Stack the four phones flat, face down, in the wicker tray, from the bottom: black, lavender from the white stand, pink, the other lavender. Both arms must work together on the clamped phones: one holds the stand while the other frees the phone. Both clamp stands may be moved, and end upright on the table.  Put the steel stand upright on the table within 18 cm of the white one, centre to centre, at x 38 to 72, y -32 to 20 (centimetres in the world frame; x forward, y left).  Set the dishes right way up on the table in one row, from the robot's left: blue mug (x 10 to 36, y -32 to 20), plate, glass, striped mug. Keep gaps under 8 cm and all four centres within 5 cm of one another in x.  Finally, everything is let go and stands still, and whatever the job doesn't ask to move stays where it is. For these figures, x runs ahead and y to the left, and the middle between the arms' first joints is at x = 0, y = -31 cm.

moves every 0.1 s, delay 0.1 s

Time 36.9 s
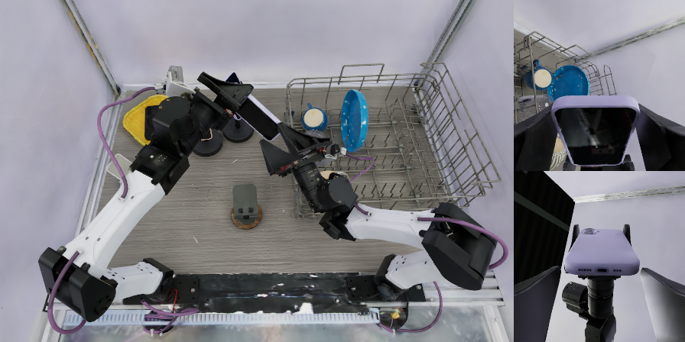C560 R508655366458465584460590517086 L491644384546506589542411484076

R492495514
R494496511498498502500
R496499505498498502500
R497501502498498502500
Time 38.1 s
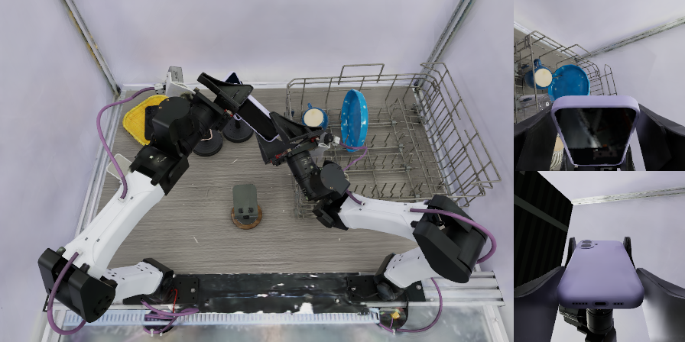C560 R505653371458466584460590516076 L491644384546506589543411484076

R500499500500500501460
L501500501500500500514
L501500501500500500512
L500499501500500500511
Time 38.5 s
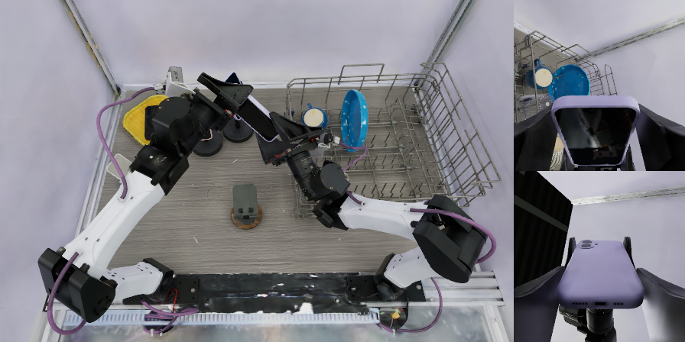C560 R504653371457467584460590515076 L491644384546506589543411484080

R502496499 L500500501
R502495498
R502495498
R502495498
R502496499 L495503491498500501500
R502496499 L489506481496499503500
R502495498 L482506466495499503500
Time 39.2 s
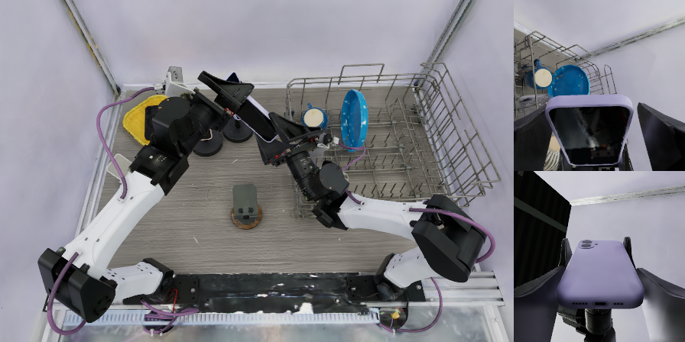C560 R504654371457467584459590515076 L490644383546507589543411484087

R501496498501500500490 L476507455494500504500
R500498495502498499490 L479509452493503503500
R500499492504496497490 L484513454492507503500
R501500485506491496490 L493526462489512504500
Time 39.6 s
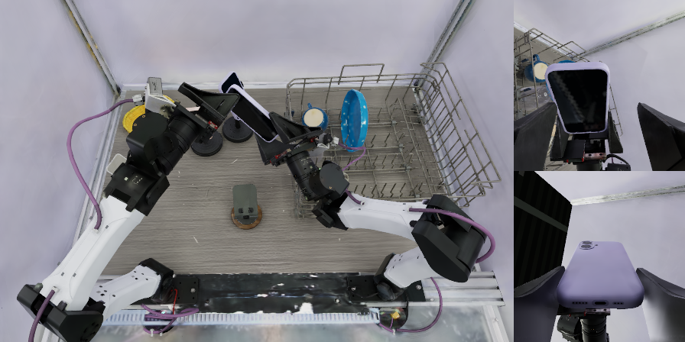C560 R504654371457467584459590514076 L482636367547502588541411480087

R501502478508488494490 L499536469486516504500
R504504474509486493490 L502540474484518504500
R505502471510485494490 L502538475484519503500
R505501469511484494490 L503535474485519502500
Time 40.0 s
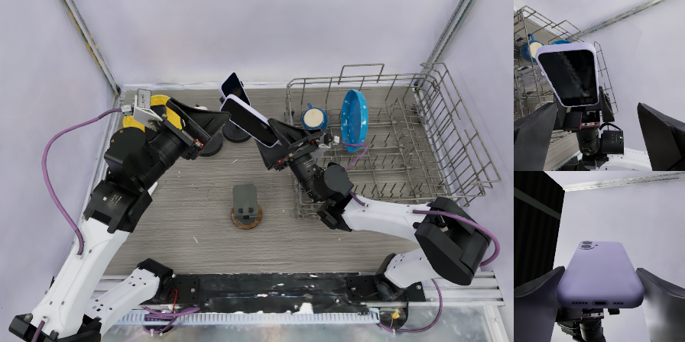C560 R504656368448467579463592514076 L480638359557506582539411479087

R505502469511484494490 L503532473486520501500
R505502469511484494490 L503531472487520501500
R505501468512484495490 L503530472487520501500
R506501468512484495490 L503531472488521501500
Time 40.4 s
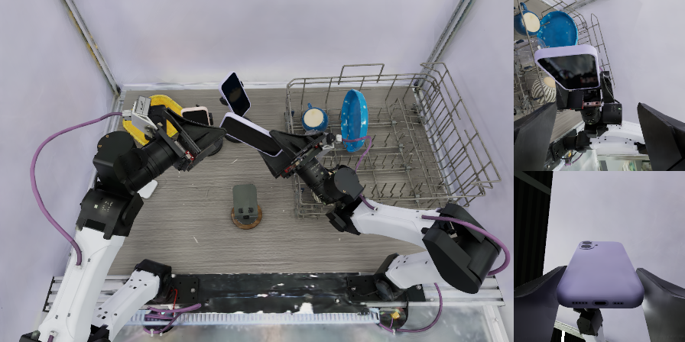C560 R505659362435467569468594514076 L479642352569510572536409478087

R506501467512484495490 L503531471488521502500
R506502466512484495490 L502532471489522502500
R506502464513483495490 L502531469489523502500
R506504463513482494490 L502532468490524502500
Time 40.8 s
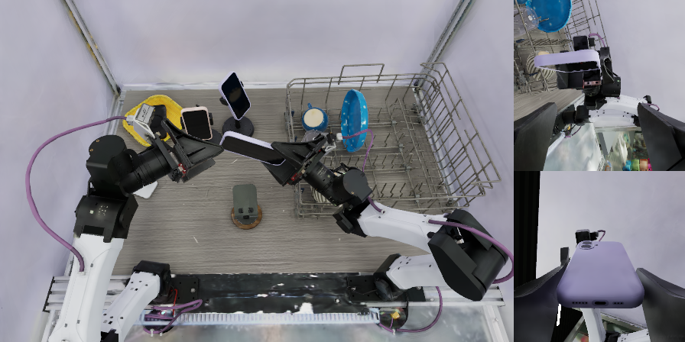C560 R506661355424467556471594516076 L478646344579512559532408476087

R506505462514481493490 L502532466490525502500
R506506461514481492490 L503533466490526502500
R506508460514481492490 L503533465489526502500
R506510462513481492490 L503533468489526502500
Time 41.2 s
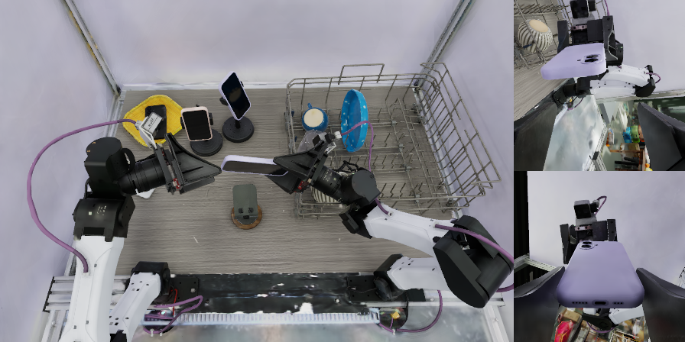C560 R507662347414468539474594521076 L478650336590515542529409471087

R505513465512482491490 L503532470489524502500
R505514468511484491490 L503527471490522502500
R504515469510485491490 L503521471492521502500
R504516470509485491490 L504515469494521502500
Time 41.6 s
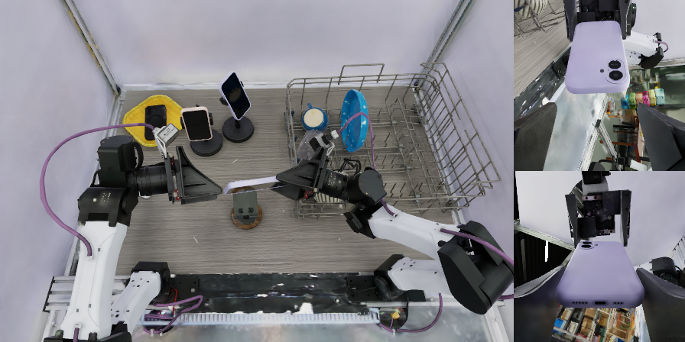C560 R508663338407471520476593527076 L479659330595520522527408470087

R503518471508485490490 L505512468495521502500
R503520472507485489490 L507513466494522502500
R503520472507485489490 L508512466494522502500
R502517472508485490490 L510510468494522502500
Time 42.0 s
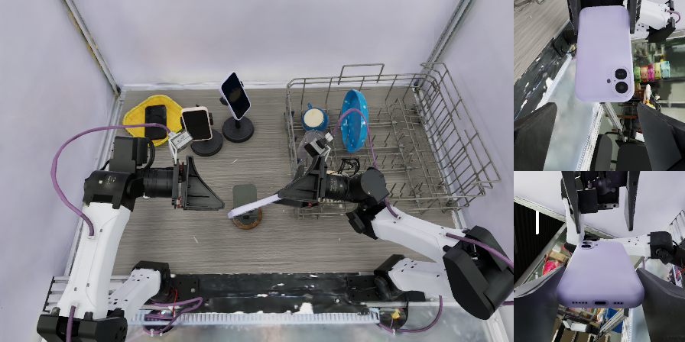C560 R509666329403477503479593531076 L481664324597525505525410465087

R502514472508485490490 L511508470494521503500
R500509478507488493490 L512506477494517502500
R500503483506491495490 L513504483494512502500
R499500489504495497490 L513502489494506502500
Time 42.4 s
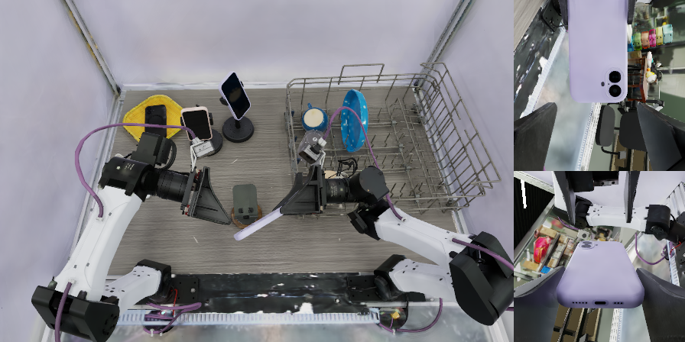C560 R510669322402485488482591536076 L485667317594528483519410460087

R498500493502497498490 L515502494493502501500
R498499496 L515504495492499502500
R498499497 L514506495491498502500
R498499497 L511507494491499503500
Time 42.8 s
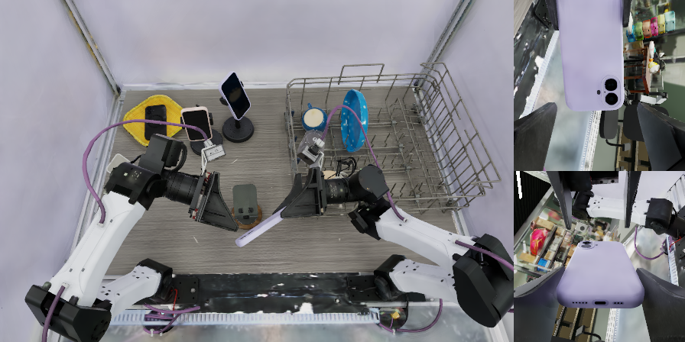C560 R510670321402486486482591537076 L489667314594528480517411457087

R498499498 L509509494490500503500
R498499498 L505510496490500503500
R499499498 L503510497490500504500
L501508498491499504500
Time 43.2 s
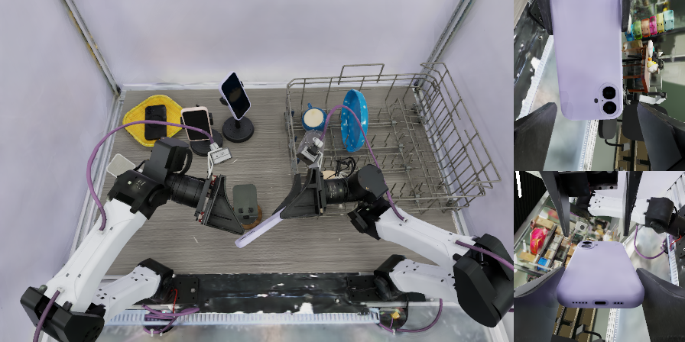C560 R510670321402487485482591537076 L492667313594527479517411458087

L500507497492499503500
L500507497492500503500
L499507496492500503500
L499507497492500503500
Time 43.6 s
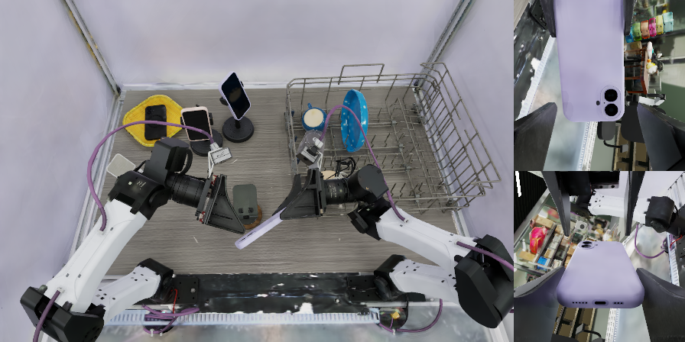C560 R510669320402487485482591537076 L492667314594527480517410459087

L499506497493500503500
L499505497494500503500
L499503497496501502500
L500501498
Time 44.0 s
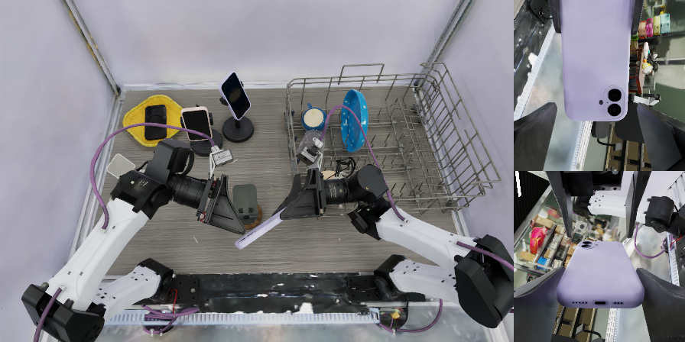C560 R510669320402487485482591537076 L492669313593528478520409464087

hold
hold
hold
L500498500
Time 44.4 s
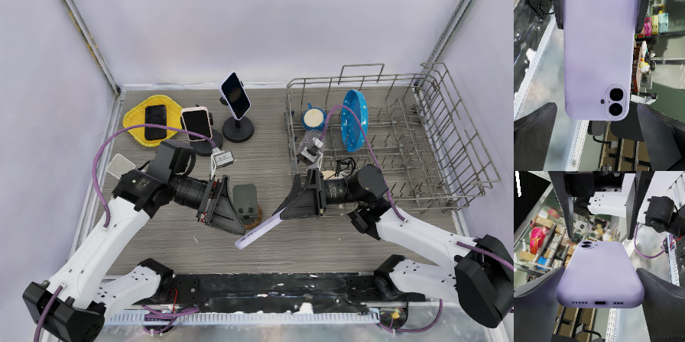C560 R510669321402487485482591537076 L492670313593529477521408467087

L500498500
L500498500
hold
L500498500
hold
L502498502502499498500
L504497503502499498500
L506498503502499497500
L508499503501498497500
L509502504500498498500
L509503504500497498500
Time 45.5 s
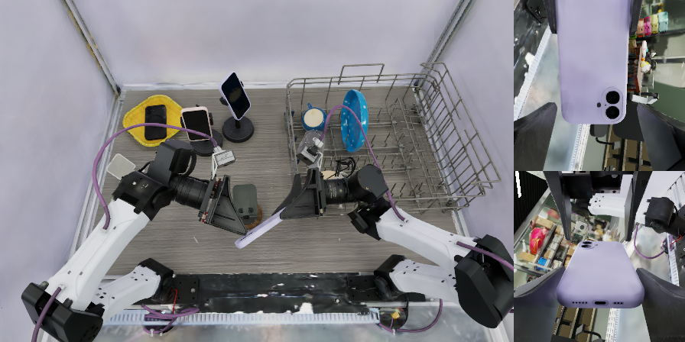C560 R510669321402487485482591537076 L493669312593527477518408464087

L510503505500497499500
L511505505500496499500
L513504505500496499500
L514505504500496500500
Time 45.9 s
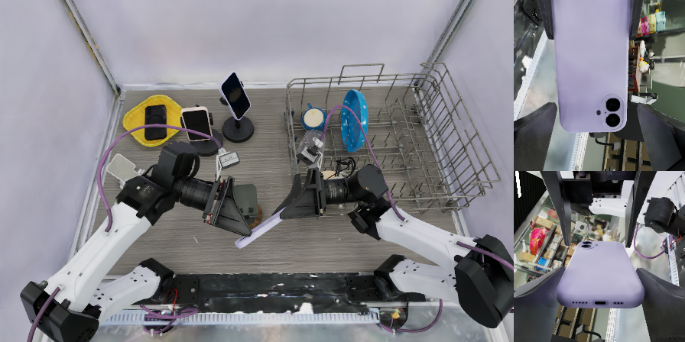C560 R510669321402487485482591537076 L496669312594526477517408465087

L515504504500496500500
L515504504500496500500
L514505504500496500500
L512506504500496500500
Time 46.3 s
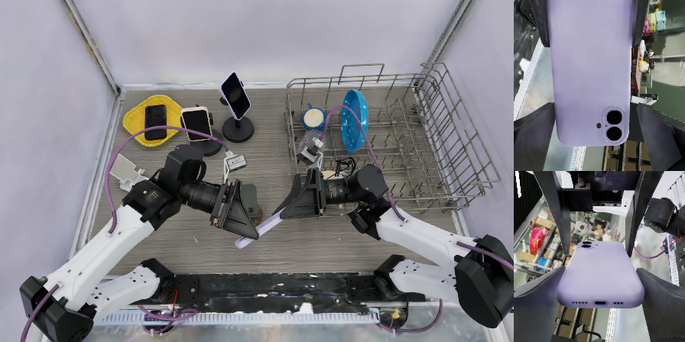C560 R510669321402487485482591537076 L499670311594526476517408465087

L510505504500497500500
L508505504
L506504504
L504504505500497500500
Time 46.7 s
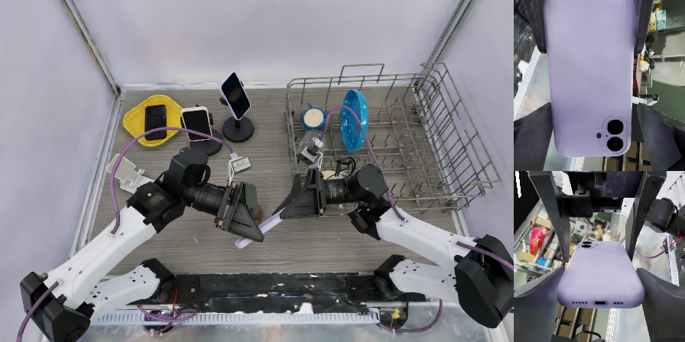C560 R510669321402487485482591537076 L502671310594526476516408464087

L503504506499497500500
L503504506500497500500
L503504505499497500500
L502503505
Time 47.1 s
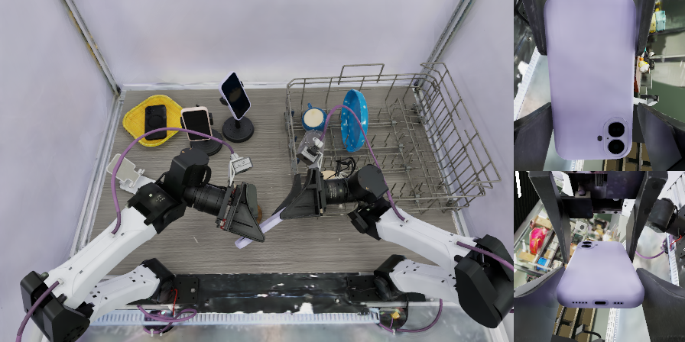C560 R510669321402487485482591537076 L502672310594526477517408465087

L501502504
L501500502
hold
hold
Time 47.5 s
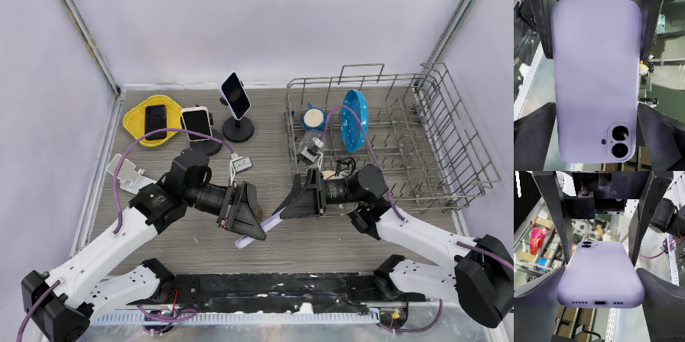C560 R510669321402487485482591537076 L503672311594526478517408466087

hold
hold
L499500500500500501460
L499500500500500501460
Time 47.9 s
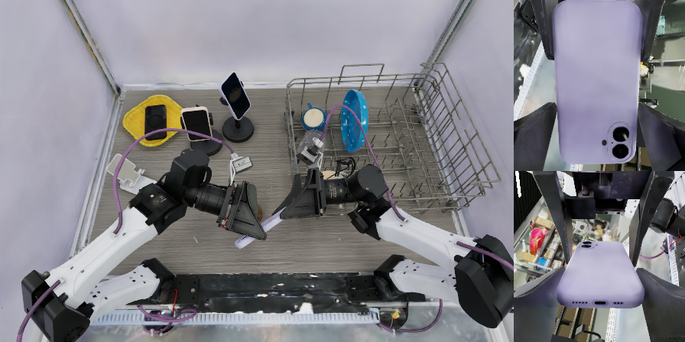C560 R510669321402487485482591538076 L503672311594526478517408466082

L499500500500500501460
L499501499500500501460
L499501499500500501460
R500500500500500500514 L500501500
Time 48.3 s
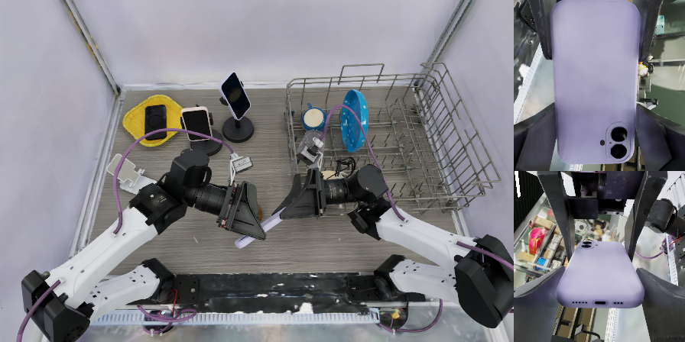C560 R510669321402487485482591538076 L503672311594525478517408466076

R500500500500500500512 L499500500
R500500500500500500511
L500498499
L500497499
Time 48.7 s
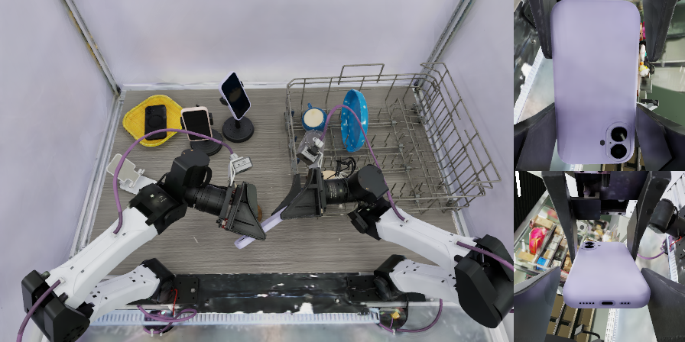C560 R510669321402487485482591538086 L502673311594527479518408466076

L500497499
L500497500
R510500498500498500500 L500497499
R520500495501496501500 L500497499
R532502496501496501500 L497499512504496500490
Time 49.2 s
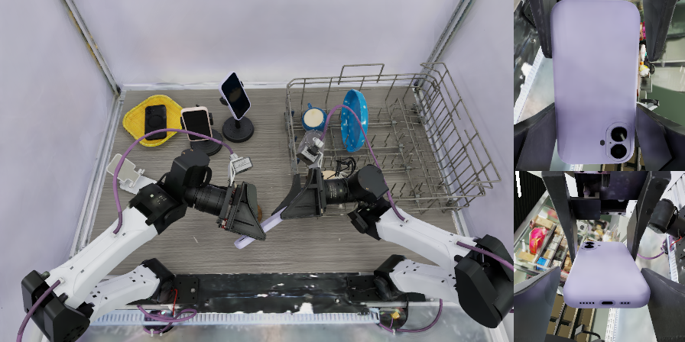C560 R510669321402487485482591538086 L502673311594527479518408466076

R541504495502496501500 L494502525507491502490
R540506497502497500500 L489503541510485503490
R535507498501497499500 L485505555512479505490
R522509497500497498500 L480504561514477505490
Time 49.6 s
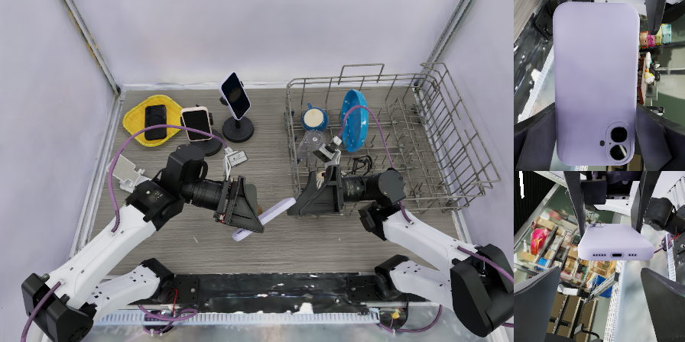C560 R520668323402484486480589540087 L500673317595530488523410464076

R511513499497498496500 L478497561517477505490
R503514499495498496500 L474492561518478505490
R501514500494499496500 L471491562518479506490
R501513500494499496500 L466491562518479507490
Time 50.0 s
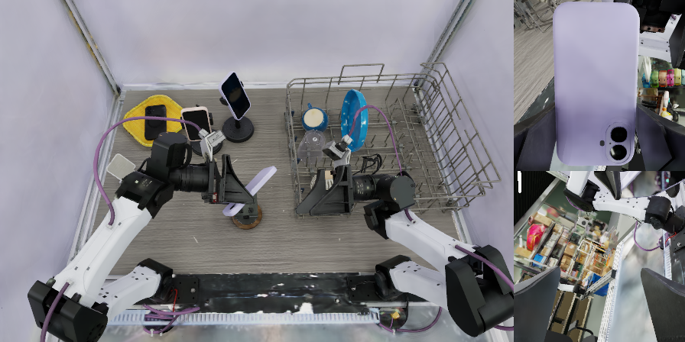C560 R524668323402484485479588543087 L493674335592537514539416464076

R501513501494499496500 L462491562517479508490
R501513501494499496500 L458490560517479510490
R501513501494499496500 L455488560516479511490
R489511519498508499500 L451487559515480512490
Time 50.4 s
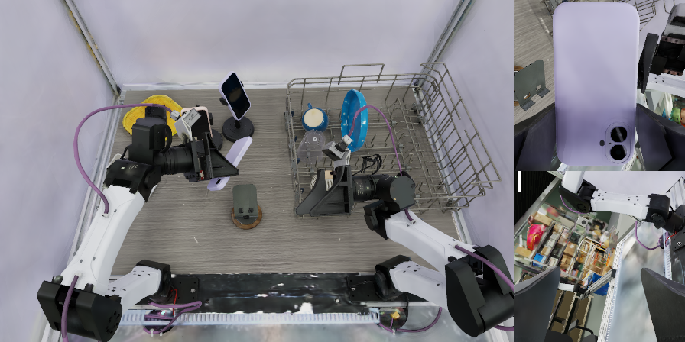C560 R524669322402484485479588542087 L479674355580543541557425468076

R476507538503517502500 L448487558514480512490
R462503556509526503500 L445487557513481513490
R452497567514531504500 L443487555512481513490
R449496572519534501500 L442487554511483514490
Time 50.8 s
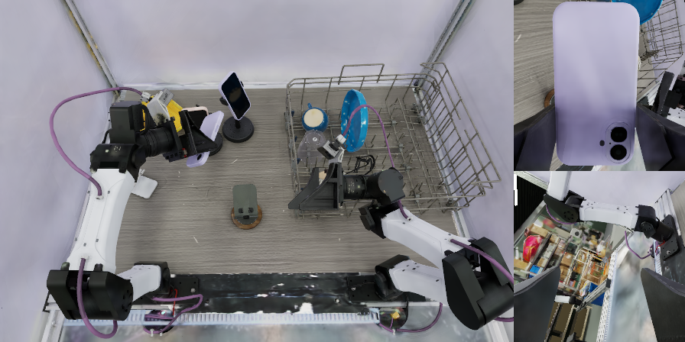C560 R516672332401484498485588545087 L463672372564549560571434477076

R449498573520536497500 L441488553510483514490
R452503571520536493500 L440490553509484514490
R454505568521536491500 L440492553508485515490
R458508565521535488500 L440496554507486515490
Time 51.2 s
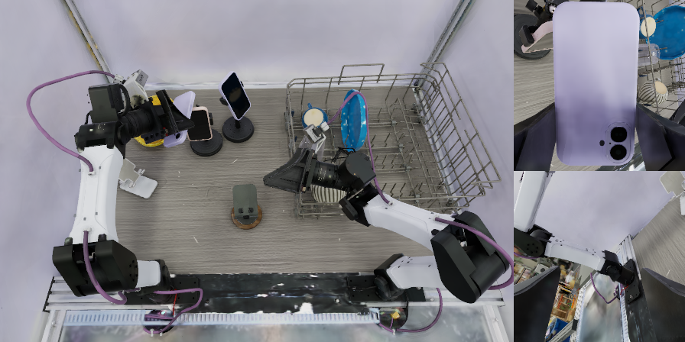C560 R502673347403486520500582558087 L448672385549553569581442488076

R460510562520534486500 L440498555506486515490
R464508559520533485500 L442504556504487515490
R466505556521532484500 L444508557503488515490
R469504553521531483500 L448515556502489516490
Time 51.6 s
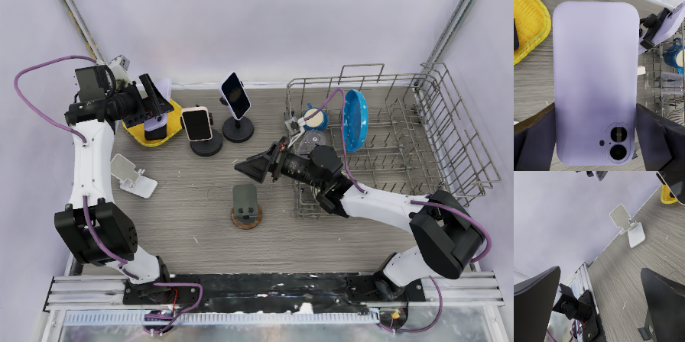C560 R488679362410495544528570565087 L432676401532560573588452500076

R471504550520531483500 L450520555502490516490
R473502546520530483500 L455527553501491517490
R475501543519530483500 L457530553500492517490
R477500539519530482500 L461535551500494518490
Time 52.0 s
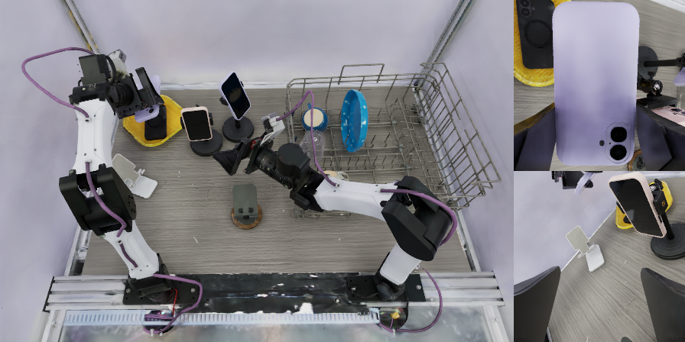C560 R478684374424501565556552565087 L420688415519569570592463511076

R478498537518530482500 L465538549500495518490
R481496533518530482500 L471542543499497519490
R483496530517530482500 L474543542499497520490
R486496526515530482500 L479543540500499520490
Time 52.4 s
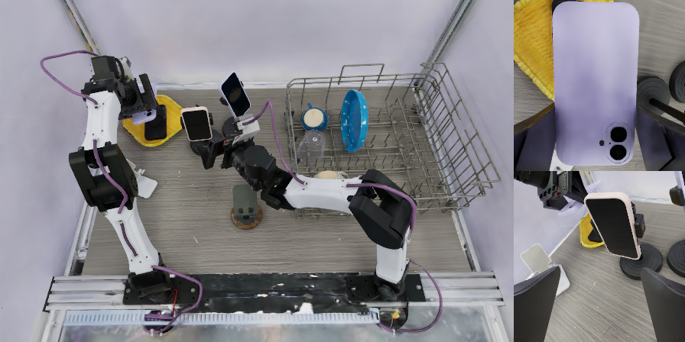C560 R468688384442502581578531555087 L411707425506579562596478519076

R487496523514531482500 L484542539500500520490
R488496518512530482500 L488538534503501516490
R489498514511530483500 L490532530505501513490
R489499514509526485500 L491522523508500509490
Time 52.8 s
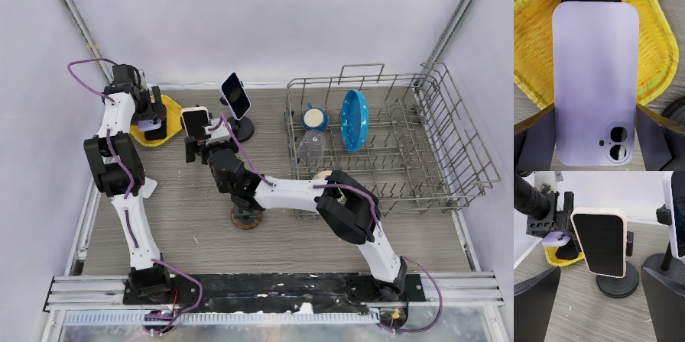C560 R461689390465498594593511535087 L409726431497585553598492518076

R489499516507521488500 L493516518508500506490
R492495520505514493500 L495509513507500505490
R495490522503509497500 L496504511506500504490
R498488515502505499500 L496499511506500504490
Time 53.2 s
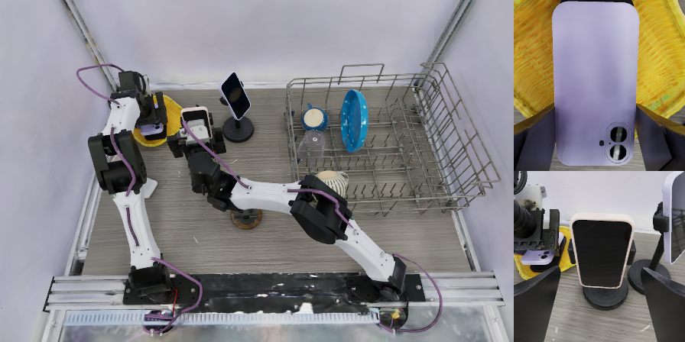C560 R456691395482494598598499518087 L408733432494585553598495518076

R500489510501503500500 L497498511506500503490
R503494507 L497497510506500503490
R502496505 L497498510505500503490
R501496505 L498498510505500503490
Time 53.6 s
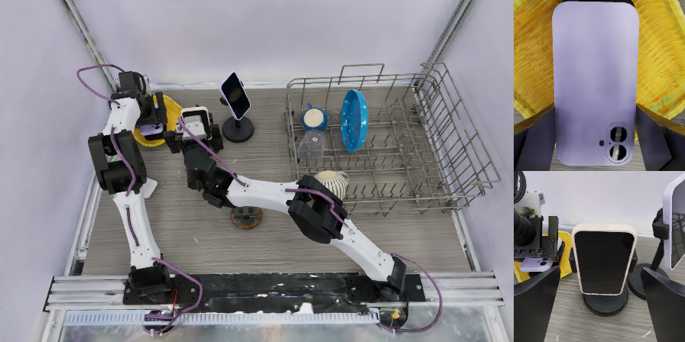C560 R455689397484494598599499516087 L407733433494584554598496518076

R501495505 L498498509505500503490
R501496504 L498498509505500503490
R501498503 L499498507504500502490
L499496506504500502490
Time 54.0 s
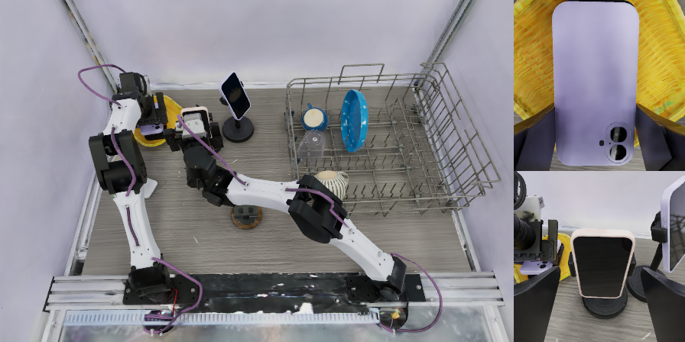C560 R455688398485493599599499515087 L407734434492583555598497518076

L499494505503500501490
L499496502
L499495501
L500496500
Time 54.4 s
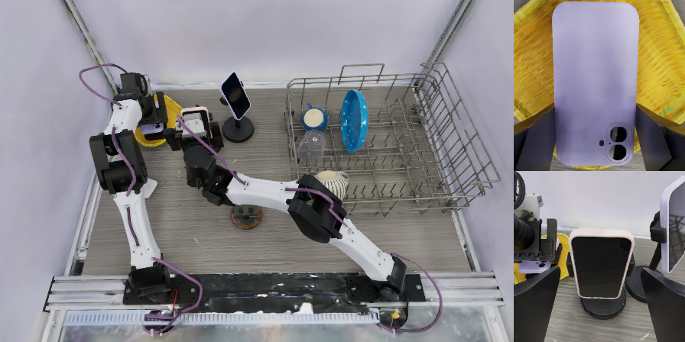C560 R455688398485493599599498515087 L407733435492582557598498518076

L500496500
L499496500
L499496500
L500496500
L500496500
L500496500
L500496500
L500496500
L500496500
L499497503502500501490
L499498505504500501490
L500501505505500502490
L500505505506499502490
L502509502505499502490
L503507501505500503490
L503503502505500502490
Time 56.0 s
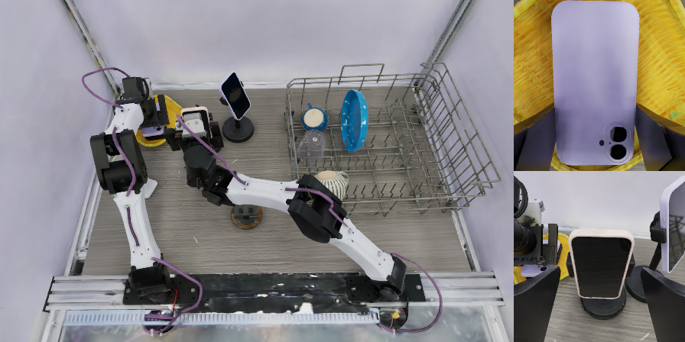C560 R455688398485493599599498515087 L407737435491580559598498518076

L503506501503500502490
L503506500
L503507499
L503507498500500501514
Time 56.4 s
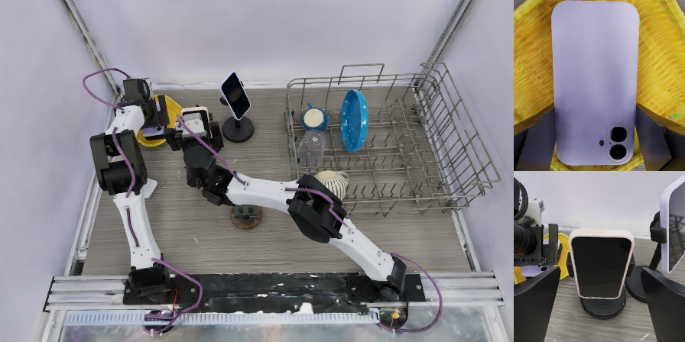C560 R455688398485493599599498515087 L407737436490578561598499518076

L503507498499500500512
L503507498499500500511
L503507497
L503508496
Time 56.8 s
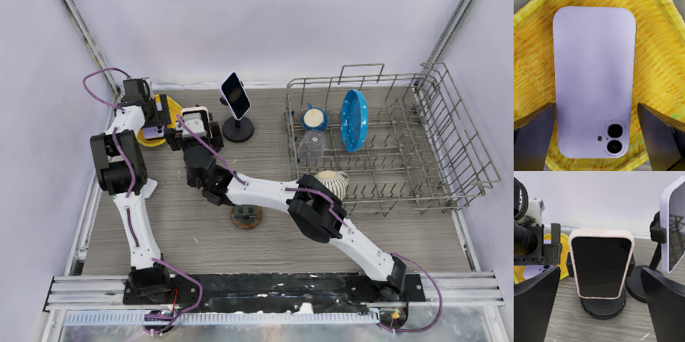C560 R455688398485493599599498515087 L407736436490578562598499518086

L502508496
L502508495
L501506496
L500504497
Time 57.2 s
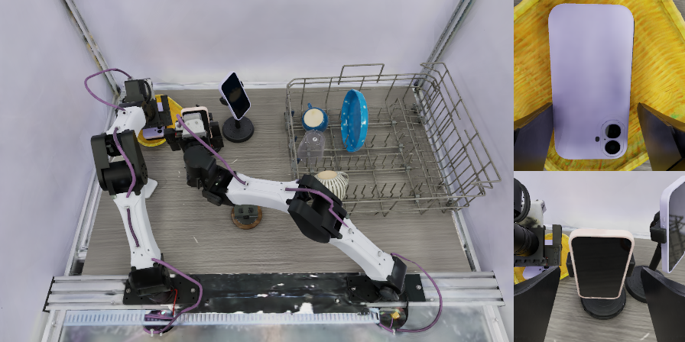C560 R455688398485493599599498515087 L408737436490578562598499518086

L500503498
L500503499
L500502499
hold
